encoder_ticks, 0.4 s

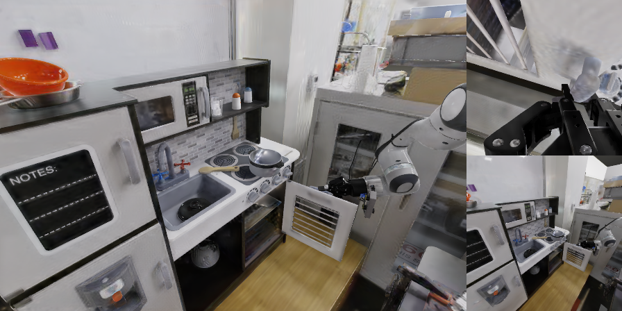R joints -58 70 6 -85 77 101 -79, 549 -318 132, 75 64 -17, -5 30 95, 19. Camera 221 451 732, 66 -58 -48, -67 -74 -4
1383,2849,2115,1077,2921,3200,1144,19

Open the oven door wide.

1387,2870,2114,1113,2899,3182,1178,0
